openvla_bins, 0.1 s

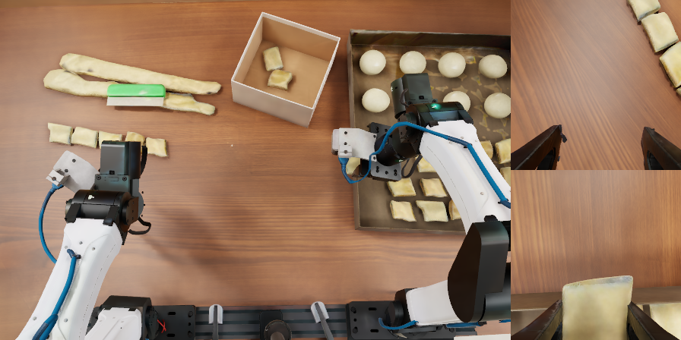R 204 -13 859, -35 24 91, 7 -96 29, 39. L -302 41 819, -55 -7 83, 51 -82 27, 52. Camera 919, -1 -29 -96

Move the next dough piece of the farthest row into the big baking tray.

134 131 132 127 128 127 102 128 128 128 128 128 128 142
